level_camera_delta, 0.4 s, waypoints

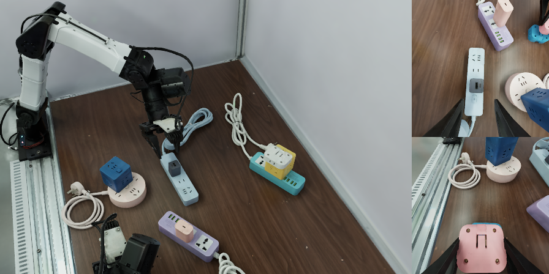R -193 849 412, -30 68 67, 93 4 38, 64. L -99 804 704, 22 83 -51, -88 -6 -48, 51. Camera 896, 0 73 69, 100 0 0

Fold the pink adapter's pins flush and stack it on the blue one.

R505500508502504498459 L500499498499501500501
